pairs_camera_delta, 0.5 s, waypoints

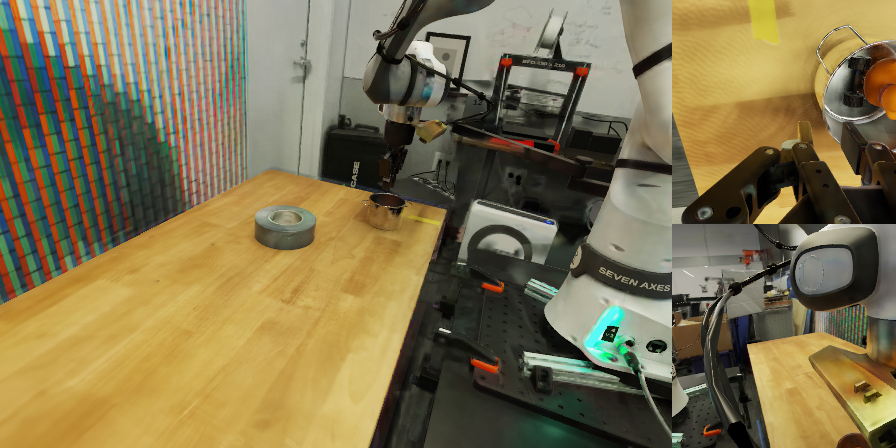R 140 -106 1041, -12 89 45, -47 35 -81, 24. Camera 435, 10 -90 -43

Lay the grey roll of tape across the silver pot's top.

position x=-185 y=+28 z=-103 rotation rx=-1.0 ry=+0.6 rz=-0.3 grip=+38
